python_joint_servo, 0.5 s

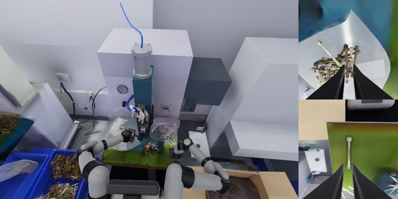R joints -18 68 -32 -116 -55 -56 -63, 342 -240 64, -1 0 -100, 5 100 0, 15. L joints -49 34 -69 -94 -25 40 -58, 493 118 74, 20 4 -98, -96 21 -19, 14. Camera -122 -59 1201, 69 2 -72, 3 -100 0
right.servo_j([-0.315, 1.181, -0.556, -2.028, -0.964, -0.971, -1.103])
right.gripper.move(0.015)
left.servo_j([-0.850, 0.602, -1.197, -1.636, -0.439, 0.692, -1.015])
left.gripper.move(0.014)

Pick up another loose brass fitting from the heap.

right.servo_j([-0.318, 1.179, -0.556, -2.028, -0.963, -0.965, -1.102])
right.gripper.move(0.016)
left.servo_j([-0.828, 0.579, -1.186, -1.591, -0.457, 0.672, -0.996])
left.gripper.move(0.013)
